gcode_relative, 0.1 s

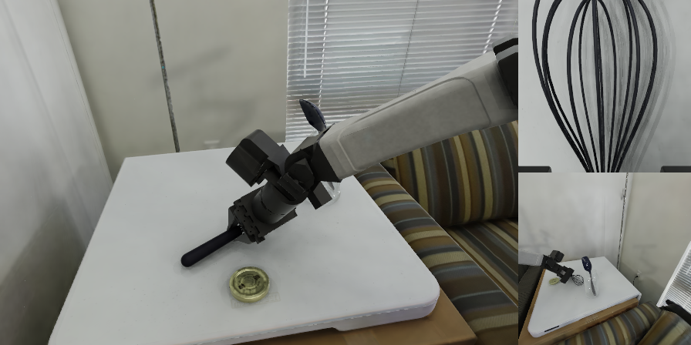R 626 194 27, 61 -15 -78, -78 4 -63, 20. Camera 244 468 431, 64 -57 -51, -68 -73 -3

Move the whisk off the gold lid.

G91 G1 X-2.0 Y1.9 Z17.1 A0.1 B-0.8 C0.3 S46.3
